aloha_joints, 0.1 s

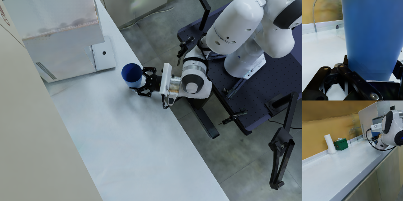R joints 2 10 -1 -150 -135 112 -15, 552 -140 91, 76 -64 -13, -64 -77 1, 72. Camera 674 239 1082, -14 -25 -96, -86 50 0
[0.037, 0.182, -0.010, -2.614, -2.351, 1.951, -0.263, 0.82]

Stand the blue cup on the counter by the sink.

[0.117, 0.144, 0.068, -2.661, -2.350, 1.929, -0.262, 0.36]
